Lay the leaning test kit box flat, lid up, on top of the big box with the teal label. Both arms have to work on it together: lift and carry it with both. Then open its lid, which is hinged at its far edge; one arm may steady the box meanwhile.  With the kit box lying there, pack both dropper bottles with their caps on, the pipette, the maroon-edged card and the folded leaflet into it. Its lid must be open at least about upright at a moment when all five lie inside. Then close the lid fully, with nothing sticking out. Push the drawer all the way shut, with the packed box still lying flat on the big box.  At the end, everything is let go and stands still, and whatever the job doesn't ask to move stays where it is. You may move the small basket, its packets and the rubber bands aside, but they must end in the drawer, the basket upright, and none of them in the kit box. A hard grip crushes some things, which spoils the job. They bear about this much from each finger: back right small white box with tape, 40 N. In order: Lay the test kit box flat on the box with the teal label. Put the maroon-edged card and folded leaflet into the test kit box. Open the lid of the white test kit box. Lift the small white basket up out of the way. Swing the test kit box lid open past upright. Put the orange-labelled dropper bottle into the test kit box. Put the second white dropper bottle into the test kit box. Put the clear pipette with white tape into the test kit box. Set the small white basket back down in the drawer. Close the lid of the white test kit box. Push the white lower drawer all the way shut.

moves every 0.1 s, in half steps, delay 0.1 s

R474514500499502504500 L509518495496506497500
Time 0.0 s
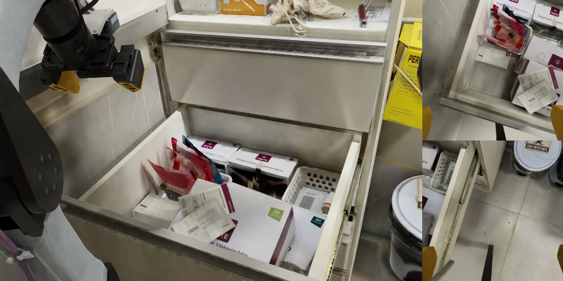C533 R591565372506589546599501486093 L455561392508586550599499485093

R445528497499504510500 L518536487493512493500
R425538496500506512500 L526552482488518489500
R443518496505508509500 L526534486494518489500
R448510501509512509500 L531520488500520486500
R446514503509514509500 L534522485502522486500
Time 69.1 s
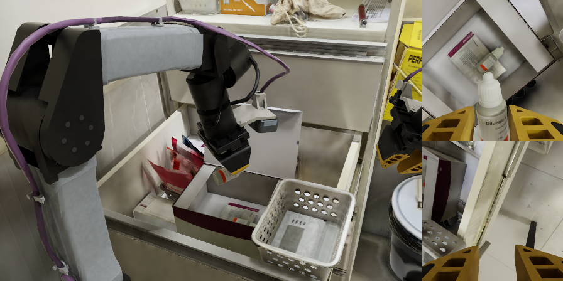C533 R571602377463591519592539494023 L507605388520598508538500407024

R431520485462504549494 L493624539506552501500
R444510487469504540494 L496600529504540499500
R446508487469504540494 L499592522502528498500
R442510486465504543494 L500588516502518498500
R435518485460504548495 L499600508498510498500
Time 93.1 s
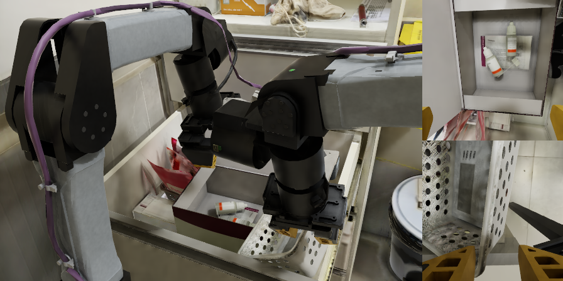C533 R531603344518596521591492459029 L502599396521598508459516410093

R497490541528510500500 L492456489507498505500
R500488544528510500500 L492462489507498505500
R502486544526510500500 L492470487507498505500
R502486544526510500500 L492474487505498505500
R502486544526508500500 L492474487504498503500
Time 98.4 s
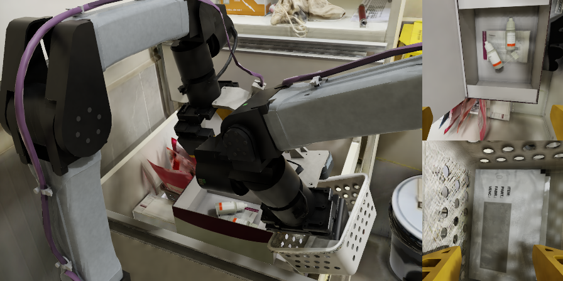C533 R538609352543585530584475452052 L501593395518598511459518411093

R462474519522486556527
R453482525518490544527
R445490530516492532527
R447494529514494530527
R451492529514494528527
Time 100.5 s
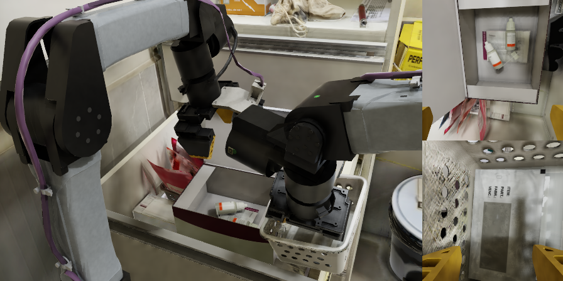C533 R533607354512590543590509457052 L501593395518598511459518410093

R459514508515492534527
R460516505509494523527
R466514503506496515527
R471514498503498510527
R477510497503498508527
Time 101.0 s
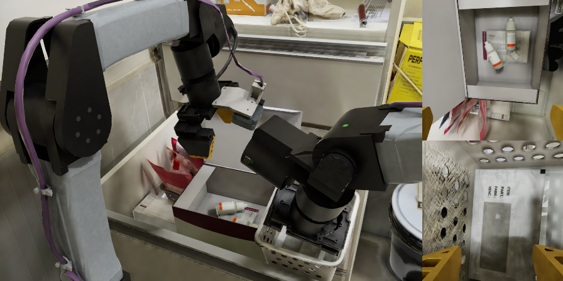C533 R530611353498588548589523462052 L501593395518598511459518410093

R482506498503500508527
R488506500501502506527
R488504500501502506527
R490504499501502504496
R490502499
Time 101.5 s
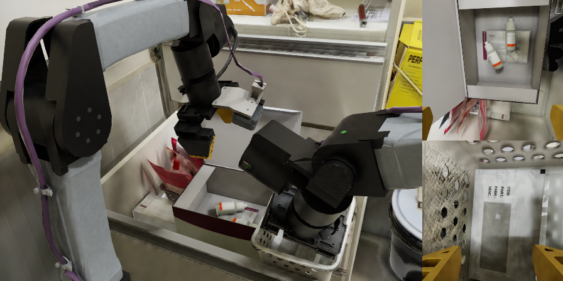C533 R528612353496587549589525463052 L501593395518598511459518411093

R492496499
R498490498
R501486496493502491500
R505482491485504482500
R500500500500500500500
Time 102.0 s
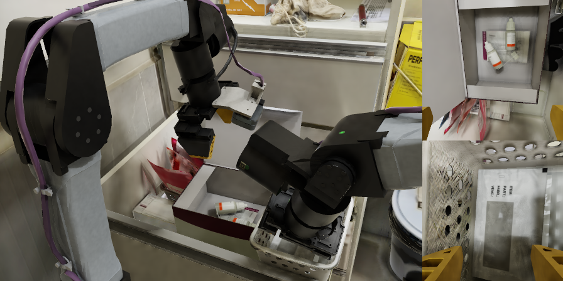C533 R527611353496587549589526462050 L501593395518598511459518411093

R500500500500500500500
R508504497
R500496500
hold
R502498500495500495494 L509492523506498501500
R504498497493502491494 L520484546512498502500
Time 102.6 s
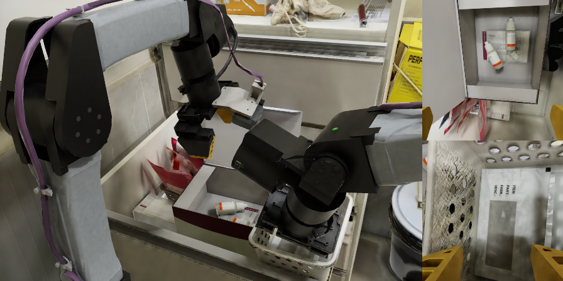C533 R526611353496588548589525461048 L501593395518598511459518410093

R509504491483504480488 L529474567517496504500
R516506486476508469490 L531466577523494505500
R525510478471510462494 L525462579523492507500
R532514471466512458500 L521464578523492507500
R532508471475508467500 L519474578521490507500
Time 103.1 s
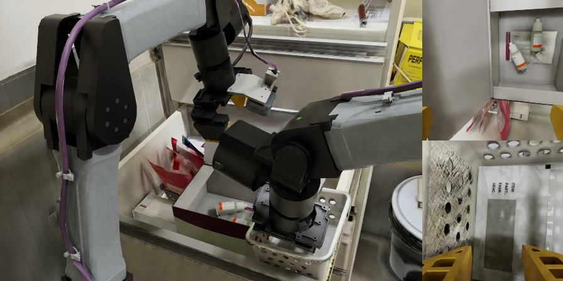C533 R526614353510592538589508456035 L510589408518596520458526413093

R529500476483506478500 L516488575519490509500
R525494478488502485500 L513512565511492509500
R522494483490502489500 L509532555505492509500
R516492486493502491540 L498546531499494510500
R516490488493502491540 L490546513497494508500
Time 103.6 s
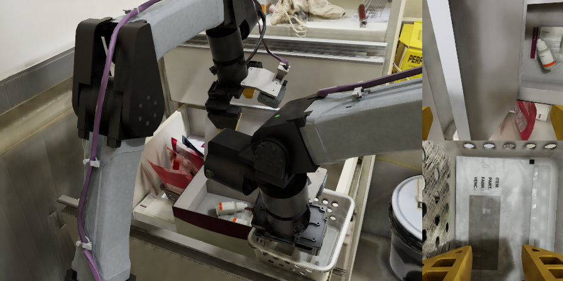C533 R528614352517593533589500454043 L513593417515596522459526413093

R513492488493500493527 L484546498495494509500
R511496490495500493527 L480556489491494511500
R511500492495500495527 L472526470489494512500
R509500493495500495527 L465494452491496509500
R509498493495500495527 L468476454495496507500
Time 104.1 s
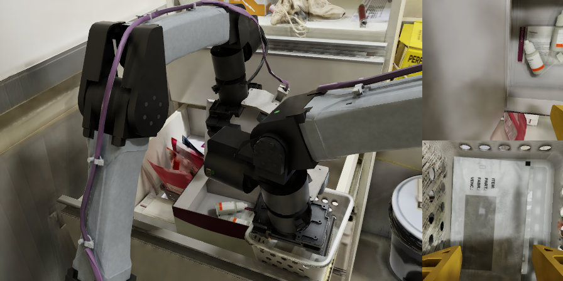C533 R528613351518593532588499453052 L512603414510599514458517411093

R525482489495500495527 L464466442499496504500
R537466487497500496527 L463456434
R550454495500500498527 L457458421499496504500
R557446506500498500527 L459462421497496504500
R555454535502498502527 L457478417493496507500
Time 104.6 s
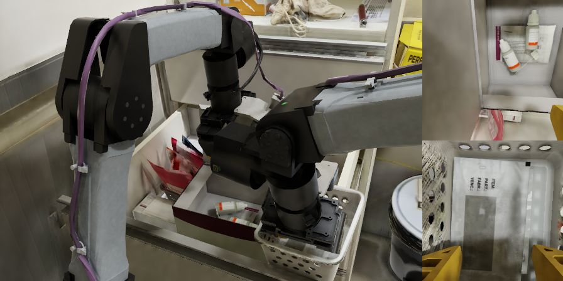C533 R533610350521593530588495452052 L507602404508599510457513410093

R548470556504494499527 L451494410487496510500
R540482569504490499527 L449508410484496512500
R533486576506488499527 L452514412482496513500
R524486588508486503527 L457526421481496511500
R517490597510486503527 L460532425481496511500
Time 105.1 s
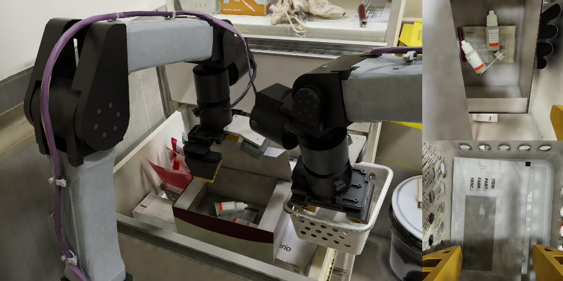C533 R545605358525593527586492450052 L501606390503600501457502410093

R512492601513486504527 L465536438483496508500
R506492606515486504527 L473536451487496508500
R502494607515488504527 L484536468491496505500
R498494607517490504527 L489536479492496503500
R492496606517490506527 L494536487494496503500
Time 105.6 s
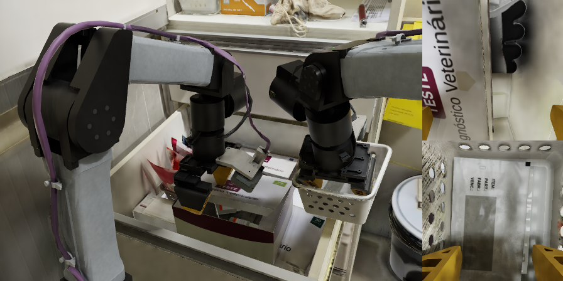C533 R550606373525593527587490452052 L495616380495599488458488410093

R490496604517490506527 L495540491492496503500
R486498605517492506527 L495542493492496503500
R486500603517494504527 L495544495494496503500
R484500603517494504527 L495532495
R486500603517494504527 L496522497
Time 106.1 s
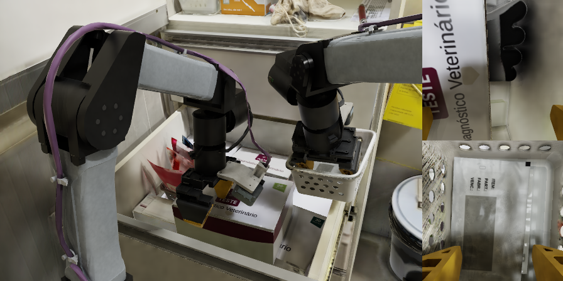C533 R549608387525593528588490454052 L495623379495599485458485410093

R487498599517496506527 L494516497
R488498590515496504527 L494516497
R488498578515496504527 L494516497
R492496562515496504527 L494516497
R495496553515496504527 L496516497
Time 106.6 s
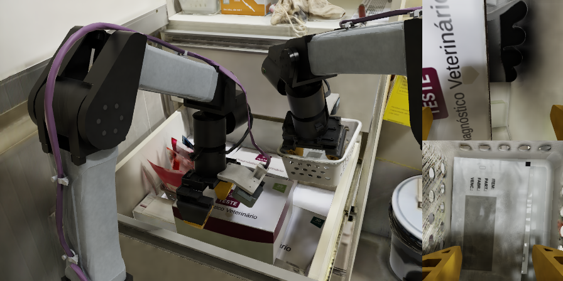C533 R547609399525592529588491454052 L495624379495599485458485410093

R495494553515498504527 L494514497
R494494557515498504527 L494514497
R495496555515498504527 L494514497
R497498551513498504527 L496514497
R497496551513498504527 L494514497
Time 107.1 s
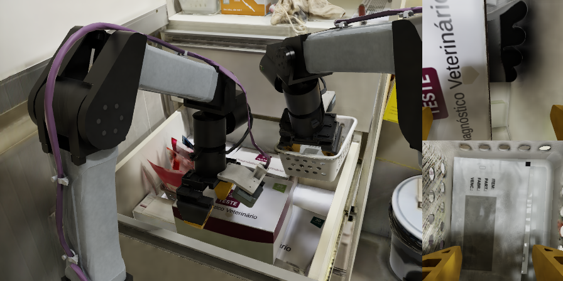C533 R547610403524592530588491454052 L495624379495599485458485410093

R495496553513498504527 L494516497
R496496545512496502527 L494514497
R499496536512496502527 L494514497
R500496530512498502527 L496514497
R500494530512498502527 L494514497
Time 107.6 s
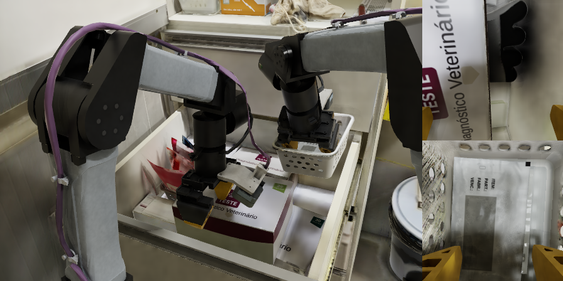C533 R546610406524592530589492454052 L495624379495599485458485410093

R500494530512498502527 L494514497
R500494530512498502527 L496514497
R500494530512498502527 L496514497
R499496524510498503527 L496514497
R498498516506498501527 L494514497
R497500508504500501527 L494514497
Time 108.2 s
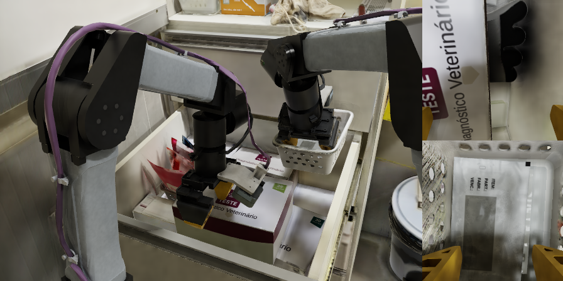C533 R546609409523591534589495455052 L495624379495599485458485410093

R499502504502500500527 L494514497
R500502500500500500527 L494514497
R502502498498500500527 L496514497
R501504496498500500527 L494514497
R501504496498500500527 L494514497
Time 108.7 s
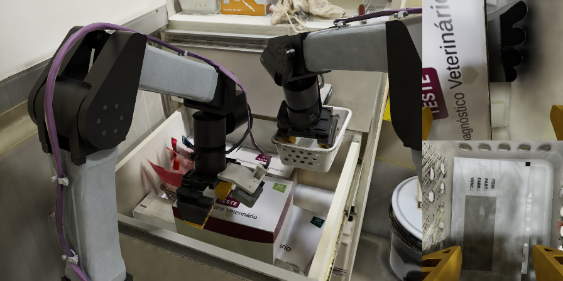C533 R546609411522591536589496455052 L495624379495599485458485410093

R501504496498500500527 L496514497
R501504496498500500527 L494514497
R501504496498500500527 L494514497
R501504496498500500527 L494514497
R499504496498500500527 L494514497
R500522500498498500527 L487486494500494502500
R499540504498496502527 L483456492500492502500
R497548508499496504527 L479440491500492502500
R496558517503496506527 L461418483504476503494
R495562525505494507527 L445400479509462505494
R500570532507494507527 L434398477513450506488
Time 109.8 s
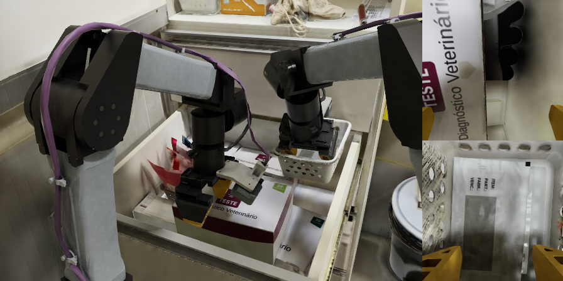C533 R547619410521592534590496457052 L493619378496599486465486408088

R506572542507496505527 L430408471511444507488
R512572547508498503527 L435428464509442507488
R517570548510498503527 L438444458507440505488
R520568546510498503527 L445456449506440503488
R522568545508496503527 L448466444506440501488
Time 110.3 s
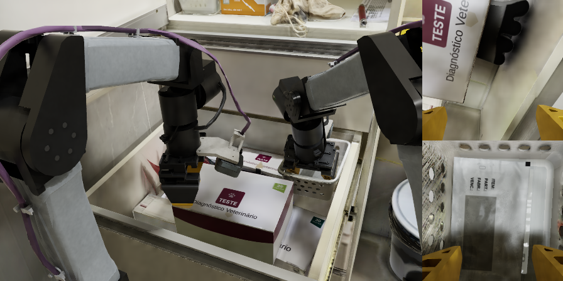C533 R550634415519592534590497457052 L486608376501600495493495400067

R519568538508498503527 L456470445508440497488
R518570526506498501527 L463474449507440493488
R514570514502500502527 L469478450509440489488
R513570510500500502527 L473482453508440487488
R512564511500502502527 L478482455510440487488
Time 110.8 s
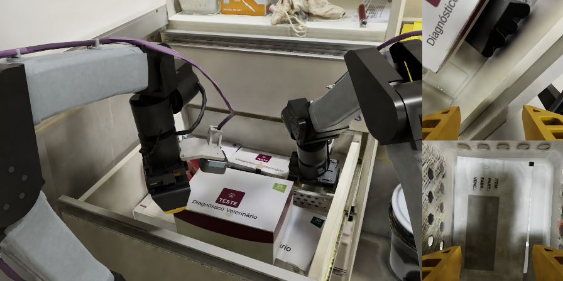C533 R553649420517592536591499459052 L480605367507600502529500404042

R509560507498502502527 L482482460514440484488
R508556503496502501527 L485484464514440484488
R508556503496502501527 L485486466516440484488
R508538503496502501527 L486486468516440484488
R509520505498502500527 L486488468516440484488
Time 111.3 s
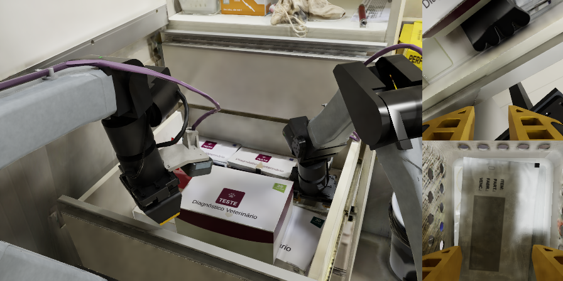C533 R553661420515593534591500459052 L476604358513599512559502420019

R511502507500502498496 L488490469518440481490
R511500505 L488494469518440483492
R511494505 L487510476518440483495
R509486505 L485526482518440485500
R504458499 L488548500517452492500
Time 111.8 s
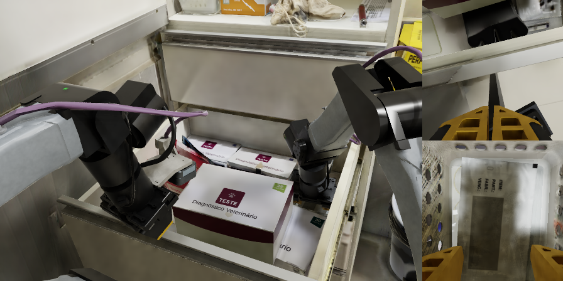C533 R553661421515593534591501459049 L476606351518596522579499439000

R499428496 L492560517515466494500
R497418496 L496546531518476496500
R493392491 L501546538520484495500
R488378489 L506546542524488495500
R489384491 L503542540522490497500
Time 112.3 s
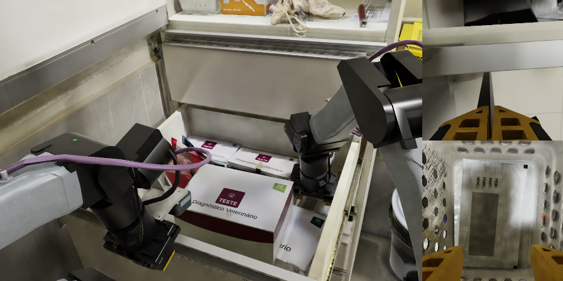C533 R554654419515593533591500459049 L475620348516596523587497451000

R484382484502504498500 L503518538522492497500
R483382476500506498500 L503492540524492495500
R484382468498508498500 L503482536522492497500
R483378466498508500500 L498486529518494500500
R485376462500508500500 L495488523516494500500
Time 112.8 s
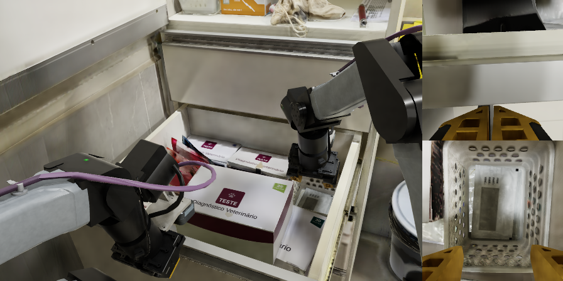C533 R551638417515594532591500459049 L476625351518595526588497452000

R484380460498508498500 L495486523516494500500
R491382451498506498540 L494490517512494500500
R499384446496506499540 L495494511508496501500
R506390439496504499525 L497496506
R525400428494502497505
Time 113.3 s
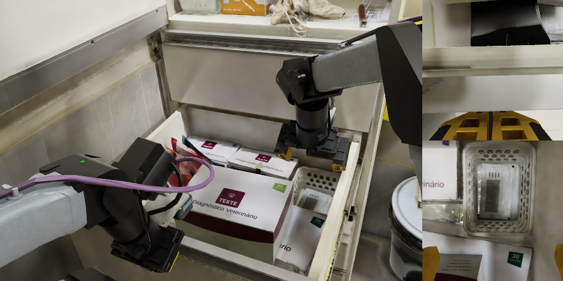C533 R549621411514594531591501458089 L475624353517593532589500454000

R532408423494500499500
R536414421494496499500
R543426412492494499500
R544438405488490500500
R542446406486488502500
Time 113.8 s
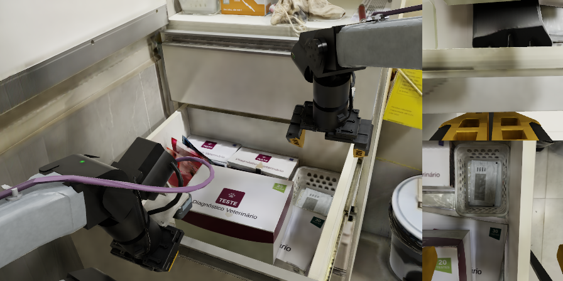C533 R554606401514594532591501458092 L475624353516593533589500454000

R540444408488486502500
R538444408488486504500
R534446411488486504500
R520460427488488504500
R515468433488488502500
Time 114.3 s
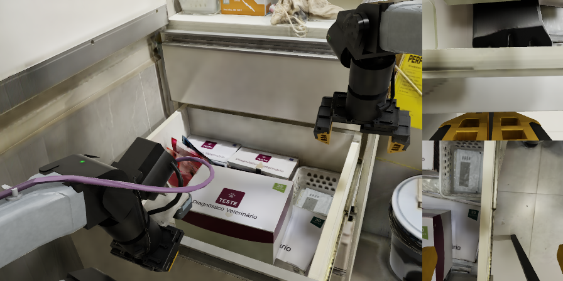C533 R563596389512595530593500463092 L475624353516593533589500454000

R512474438488488502500
R514472440490490501500
R513470444494492503500
R509472448494494503500
R508476453494494503500
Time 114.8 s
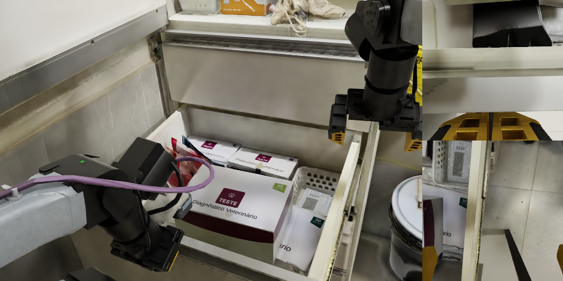C533 R566593383510596527594499467092 L475624353516593533589500454000

R506480455494494503500
R504480457494494503500
R504478457494496503500
R503480459494496503500
R501482464
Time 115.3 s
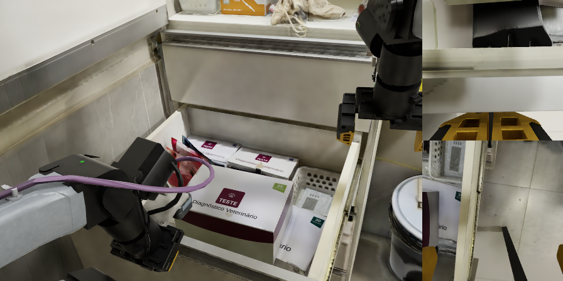C533 R569591379510596525595498469092 L475624353516593533589500454000

R498482470
R496482472
R497482474
R497482474
R497484478
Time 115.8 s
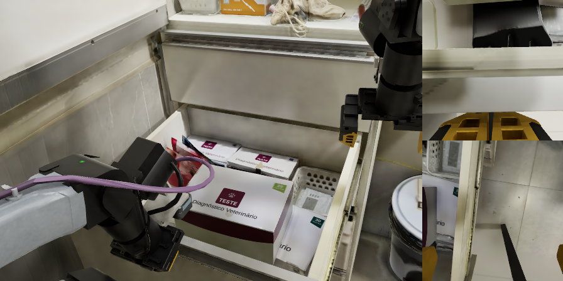C533 R569590377509597524595498470092 L475624353516593533589500454000

R498490486
R499496496
hold
R499498504
R499498504
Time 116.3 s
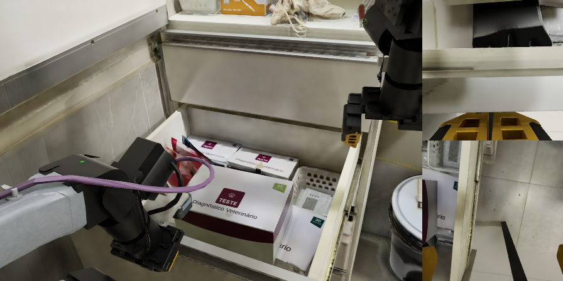C533 R568589375508597524595499470092 L475624353516593533589500454000

R499498506
R499498506
R499500504
R501502504
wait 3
L508504513504500497500
L514510528508500497500
L528512555517500492500
L536518574523500489500
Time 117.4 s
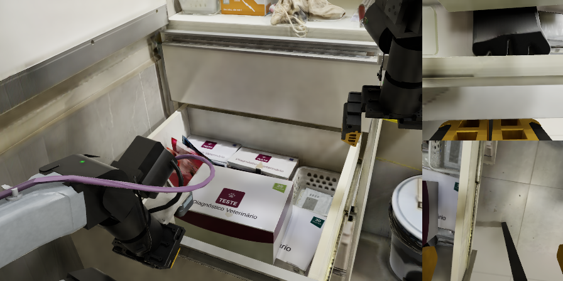C533 R568588375508597524595499470092 L476624355518592535589500455000

L542516583528500486500
L555500608541502478500
L568484628553502473500
L568476632555500472500
L576466641562500469500
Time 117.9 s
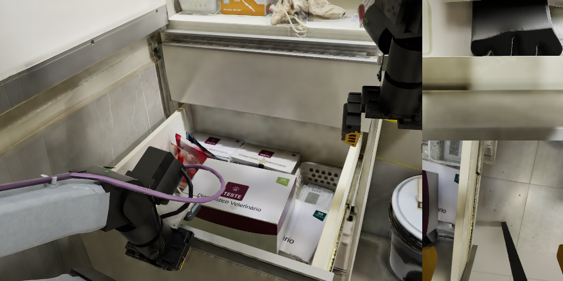C533 R568589375508597524595499470092 L479632361518592536590500456000

L565454622557500472500
L566450628561498472500
L564448629561496472500
L567454636563494471500
L570450644567492471500
